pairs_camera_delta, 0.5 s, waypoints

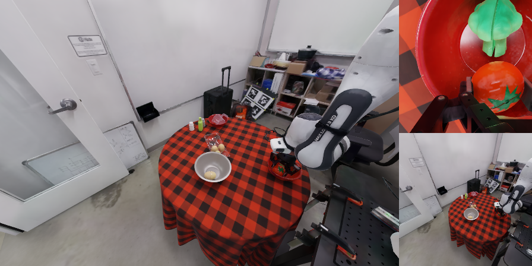R 421 203 677, 5 78 63, 52 51 -68, 55. Camera 643, -5 -78 -63

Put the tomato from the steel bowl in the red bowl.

position x=+1 y=-1 z=-2 rotation rx=+0.1 ry=-0.2 rz=-0.1 grip=+14
